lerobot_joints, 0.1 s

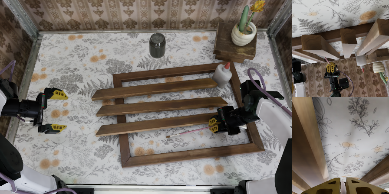R joints -3 90 53 -56 -35 73, 243 -224 64, -3 56 -83, -98 -18 -8, 3. L joints 28 99 71 -82 49 -54, 275 306 141, 14 -77 -62, 99 7 14, 93. Camera -5 -5 855, 43 3 -90, 1 -100 -3
{"right_j1.pos": -2.8, "right_j2.pos": 90.0, "right_j3.pos": 52.6, "right_j4.pos": -56.1, "right_j5.pos": -34.5, "right_j6.pos": 73.5, "right_grip.pos": 4, "left_j1.pos": 28.0, "left_j2.pos": 98.7, "left_j3.pos": 71.2, "left_j4.pos": -81.6, "left_j5.pos": 48.6, "left_j6.pos": -54.0, "left_grip.pos": 100}

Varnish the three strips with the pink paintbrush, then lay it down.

{"right_j1.pos": -3.1, "right_j2.pos": 93.1, "right_j3.pos": 47.7, "right_j4.pos": -51.5, "right_j5.pos": -38.0, "right_j6.pos": 75.6, "right_grip.pos": 0, "left_j1.pos": 28.0, "left_j2.pos": 98.7, "left_j3.pos": 71.2, "left_j4.pos": -81.6, "left_j5.pos": 48.6, "left_j6.pos": -54.0, "left_grip.pos": 100}
